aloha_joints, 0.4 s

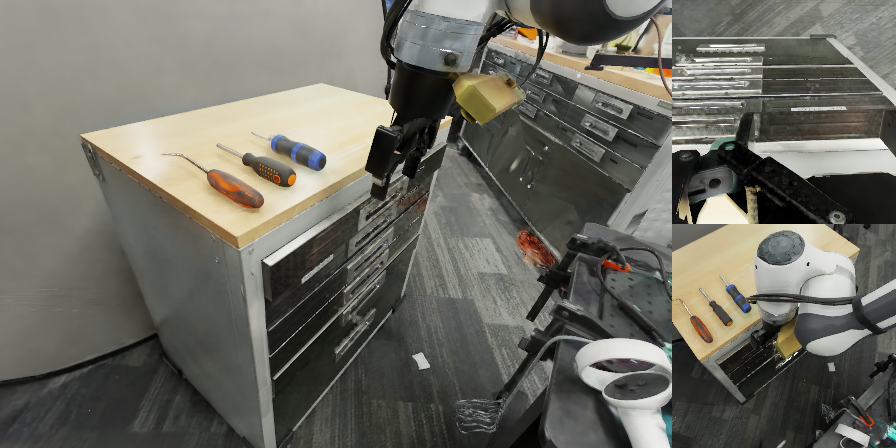R joints -43 15 67 -135 -27 144 43, 481 220 25, 10 1 -100, -3 100 1, 84. Camera 293 609 253, 48 -66 -58, -77 -63 7
[-0.749, 0.257, 1.173, -2.351, -0.470, 2.507, 0.742, 1.00]

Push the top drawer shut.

done
